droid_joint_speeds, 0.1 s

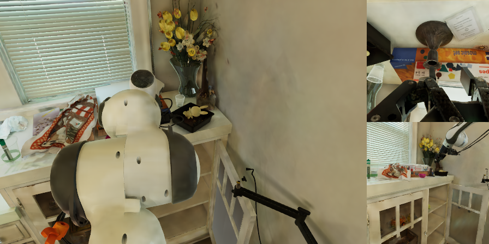R joints -29 12 1 -109 5 161 -14, 671 -353 155, 57 -26 -78, 32 94 -7, 40. Camera -123 -2 718, 67 -46 -58, -57 -82 0

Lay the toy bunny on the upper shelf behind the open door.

[-0.08, 0.18, -0.09, 0.28, -0.20, -0.15, -0.21, 0.55]
